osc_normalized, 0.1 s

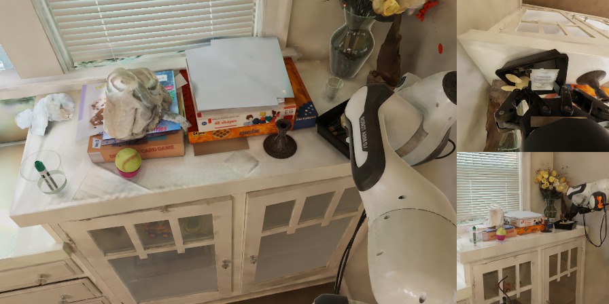R 661 -592 71, 53 -10 -84, 14 99 -3, 62. Camera 236 -7 757, 57 -26 -78, -42 -91 0

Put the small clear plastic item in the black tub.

[0.001, 0.000, -0.037, 0.000, 0.000, 0.000, 0.49]
